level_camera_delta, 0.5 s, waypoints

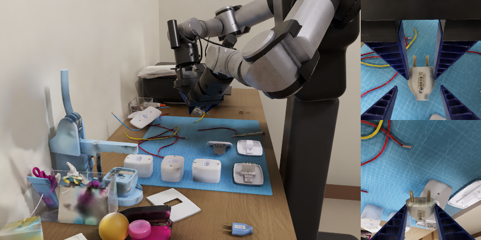R 56 356 1147, 12 94 -32, 93 0 36, 36. L 62 355 1121, -26 70 66, 93 0 37, 59. Camera 481, 0 33 94, 100 0 0

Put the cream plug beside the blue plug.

R500500500500500500464 L500501502500500500441
